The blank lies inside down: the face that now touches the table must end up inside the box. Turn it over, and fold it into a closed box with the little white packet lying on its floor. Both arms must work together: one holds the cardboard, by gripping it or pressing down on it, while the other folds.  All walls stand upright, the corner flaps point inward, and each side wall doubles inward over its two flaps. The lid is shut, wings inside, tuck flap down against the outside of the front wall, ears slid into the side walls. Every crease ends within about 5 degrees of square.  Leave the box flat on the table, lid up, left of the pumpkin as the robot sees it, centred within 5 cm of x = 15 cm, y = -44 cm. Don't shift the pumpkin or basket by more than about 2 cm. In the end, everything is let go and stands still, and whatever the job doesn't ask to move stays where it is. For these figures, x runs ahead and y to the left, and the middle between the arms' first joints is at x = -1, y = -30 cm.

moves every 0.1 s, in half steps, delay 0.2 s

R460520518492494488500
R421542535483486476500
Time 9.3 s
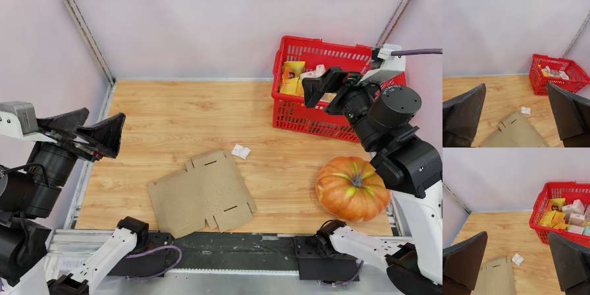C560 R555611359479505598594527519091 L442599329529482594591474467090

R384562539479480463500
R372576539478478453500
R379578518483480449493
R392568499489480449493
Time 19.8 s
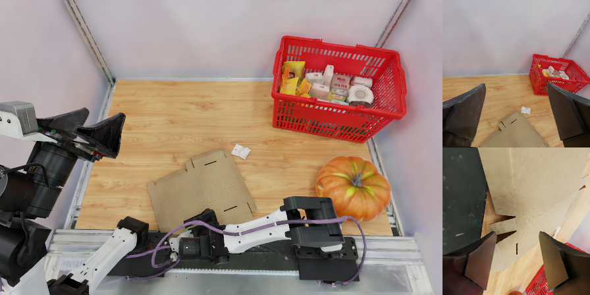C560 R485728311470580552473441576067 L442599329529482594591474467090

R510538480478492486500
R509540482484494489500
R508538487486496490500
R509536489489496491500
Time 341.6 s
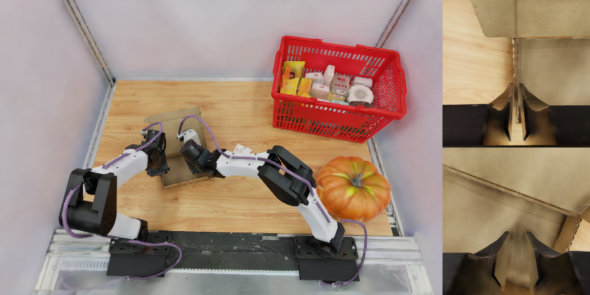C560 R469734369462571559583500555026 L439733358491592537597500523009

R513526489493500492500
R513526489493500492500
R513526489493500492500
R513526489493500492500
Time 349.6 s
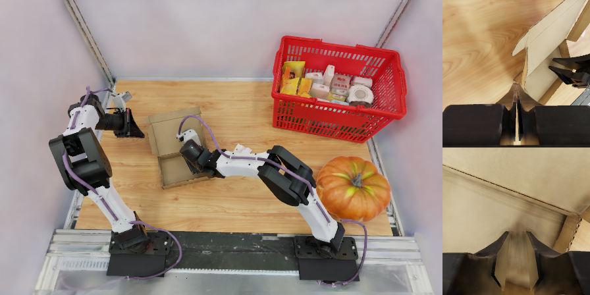C560 R469734369462571559583500555026 L419709395560568542580448470000

R515526489493500492500 L540522543495508510500
R515526489493500492500 L549524509489508504500
R515526489493500492500 L537522490486504503500
R515526489493500492500 L514516478486498503500
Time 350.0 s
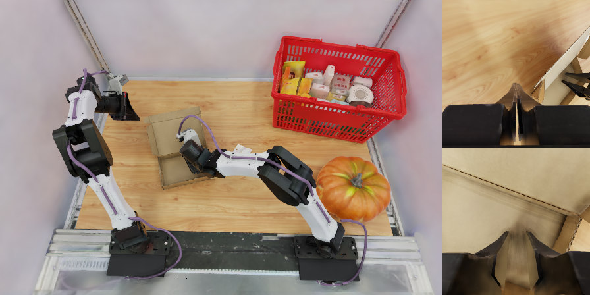C560 R469734369462571559583500555026 L421706404559569543581454463000

R515526489493500492500 L505510471488494502500
R515526489493500492500 L504504467488494502500
R515526489493500492500 L504496463490494501500
R515526489493500492500 L506496468491494503500
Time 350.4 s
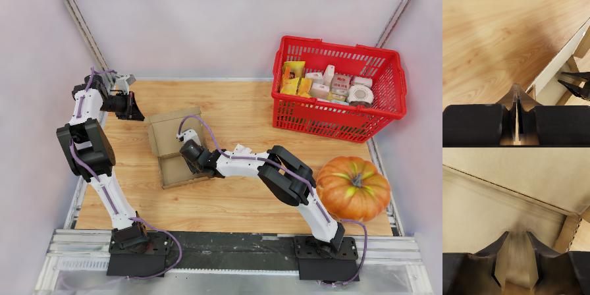C560 R469734369462571559583500555026 L424706403559570540580453463000

R515526489493500492500 L507502472491494503500
R515526489493500492500 L509512476488494502500
R515526489493500492500 L508516478488494502500
R515526489493500492500 L502522482486494503500
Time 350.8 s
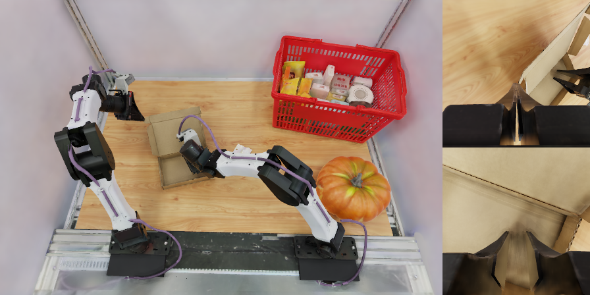C560 R469734369462571559583500555026 L424702400559569542581454462000

R515526489493500492500 L499524484487492504500
R515526489493500492500 L485522482485482511500
R515526489493500492500 L475520477483472518500
R515526489493500492500 L475510468482460527500
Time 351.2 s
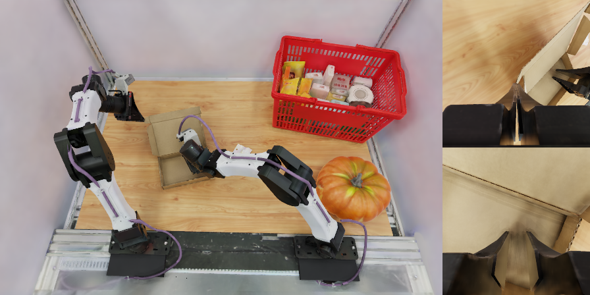C560 R469734369462571559583500555026 L424702399558570541582454465000

R515526489493500492500 L478498467484452533500
R515526489493500492500 L490492472485448537514
R515526489493500492500 L502494476486446541507
R515526489493500492500 L508504485486446541516
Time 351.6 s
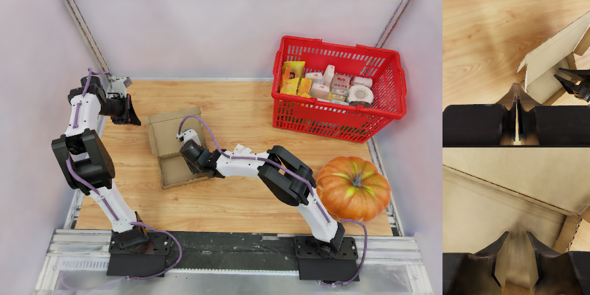C560 R469734369462571559583500555026 L422699394541579545591463482001

R515526489493500492500 L505514490484444541507
R515526489493500492500 L501520497486444539520
R515526489493500492500 L499524503488446538513
R515526489493500492500 L497524505489450537517
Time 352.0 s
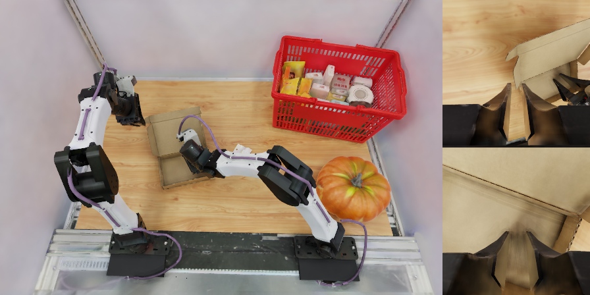C560 R469734369462571559583500555026 L427696391519587546598479500019

R515526489493500492500 L496520506493456534509
R515526489493500492500 L497516509495464529506
R515526489493500492500 L498514511496470525500
R515526489493500492500 L494514513498478518500
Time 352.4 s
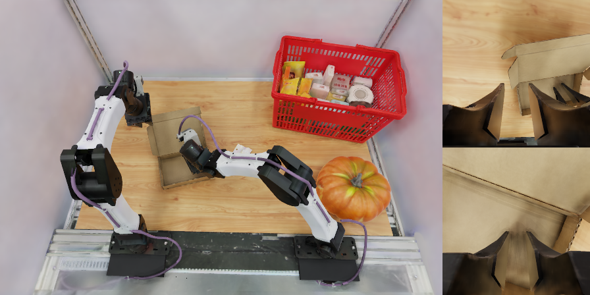C560 R469734369462571559583500555026 L430697391501590545599492515036

R515526489493500492500 L490516514496482514500
R515526489493500492500 L486522509495486510500
R515526489493500492500 L486524509495488510500
R515526489493500492500 L488522508497490509500
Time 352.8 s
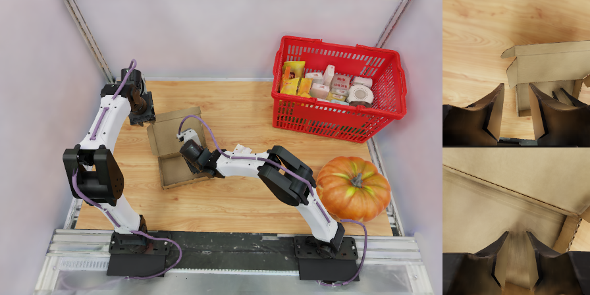C560 R469734369462571559583500555026 L431696391495589545598496520036

R515526489493500492500 L490522508497490509500
R515526489493500492500 L492520509496492508500
R515526489493500492500 L496514508497494505500
R515526489493500492500 L498506507
